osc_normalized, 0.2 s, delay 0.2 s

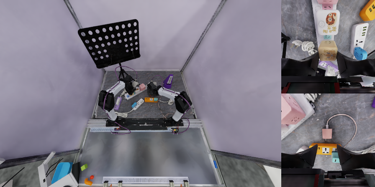R 314 -95 73, 49 0 -87, 0 -100 0, 74. L 332 159 98, 19 -29 -94, -83 -55 0, 58. Camera -151 35 941, 48 0 -88, 0 -100 -1

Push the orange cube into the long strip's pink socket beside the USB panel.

[0.000, 0.000, 0.000, 0.000, 0.000, 0.000, -0.64, 0.012, -0.002, -0.018, 0.000, 0.000, 0.000, 0.03]
